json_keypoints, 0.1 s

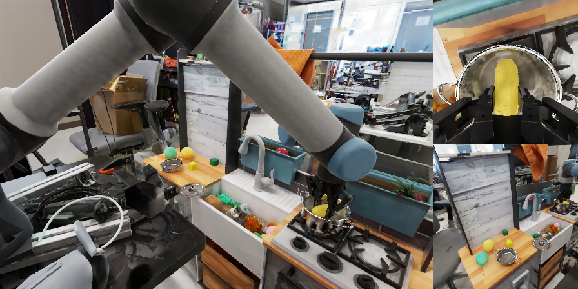R 691 -315 85, 0 1 -100, -22 -98 -1, 29. Camera 108 -489 504, 63 68 -38, 73 -68 0
{"arm": {"points": [690.9, -315.4, 204.5, 696.7, -291.0, 84.7, 686.0, -338.4, 84.4]}}

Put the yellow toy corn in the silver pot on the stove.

{"arm": {"points": [691.0, -316.3, 197.2, 698.1, -283.9, 77.4, 683.7, -347.7, 77.1]}}
